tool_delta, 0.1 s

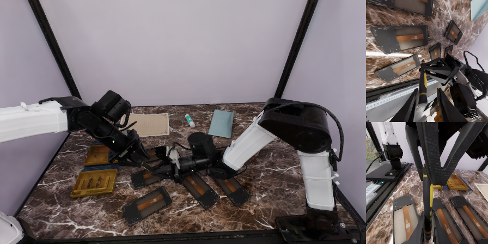R -102 520 374, -97 26 -5, -7 -8 99, 11. L -135 454 370, 57 82 0, 77 -53 35, 32. Camera 622, -1 63 78, 100 1 0

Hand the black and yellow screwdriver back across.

R511498485498503509489 L501497468496504508501
